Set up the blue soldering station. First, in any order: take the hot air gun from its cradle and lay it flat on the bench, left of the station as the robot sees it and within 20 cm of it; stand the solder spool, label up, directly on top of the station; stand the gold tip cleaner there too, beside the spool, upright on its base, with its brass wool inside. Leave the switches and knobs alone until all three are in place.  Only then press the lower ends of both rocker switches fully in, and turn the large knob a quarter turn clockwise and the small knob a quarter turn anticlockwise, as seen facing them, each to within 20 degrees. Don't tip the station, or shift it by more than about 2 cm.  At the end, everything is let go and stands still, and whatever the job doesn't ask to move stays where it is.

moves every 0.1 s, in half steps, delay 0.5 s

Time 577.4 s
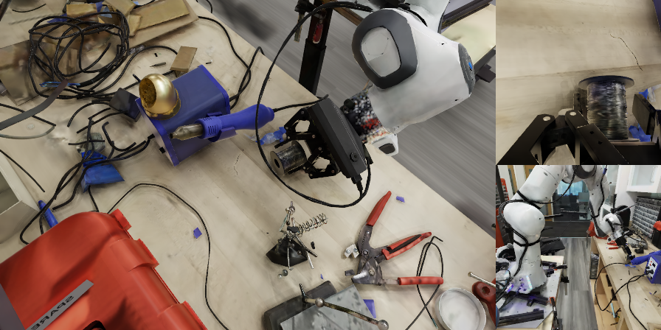C563 R518659338435576499455462581050e584527417

hold
hold
hold
hold
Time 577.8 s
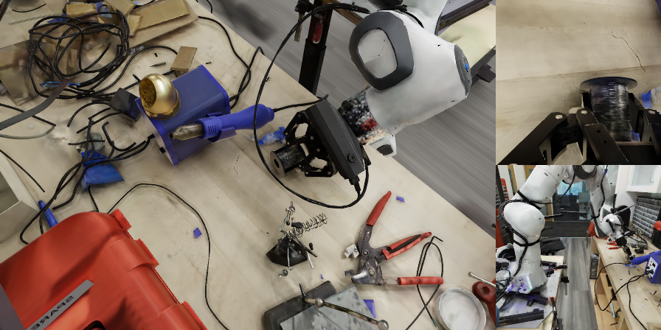C563 R517660337435576499455463581038e584528417

R502476501
R502454501
R496438505492512494490
R492424512486522486490
R489424522478532479490
R488428529475536474490
R492438538473538470490
R498446540472540468490
R500450540470540467490
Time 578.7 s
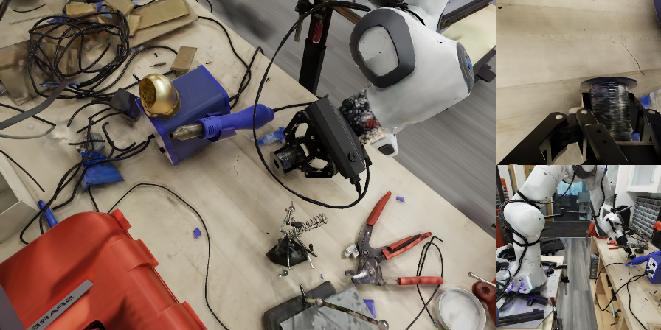C563 R517657336436577498456465583038e583527418

R505450538470540467490
R506450536470540467490
R506448536469540469490
R506448536469538469490
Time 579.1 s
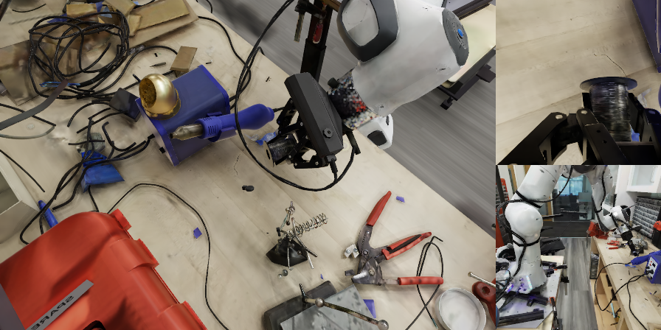C563 R513648336444583498470481593038e580522423

R506448536469538469490
R503448537469538469490
R503448537469538469490
R499448536471536470490
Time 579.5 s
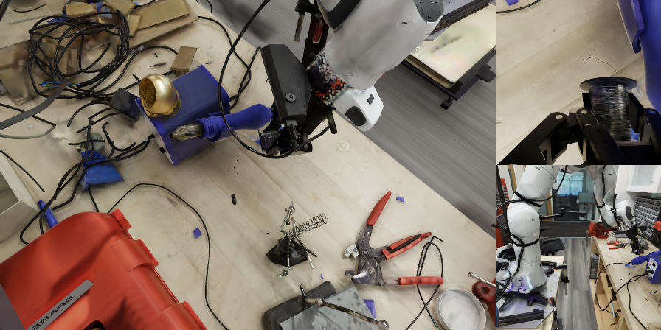C563 R510643339456590495488500599038e576517429

R496448536471536470490
R493448536469534471490
R490448536469534471490
R486448538469534471490
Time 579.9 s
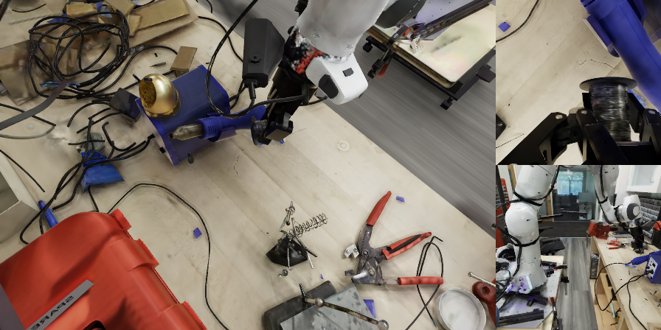C563 R507638341467594488511516598038e572514435

R483448538469534471490
R482450537469536474490
R482452537469536474490
R484458534469534474490
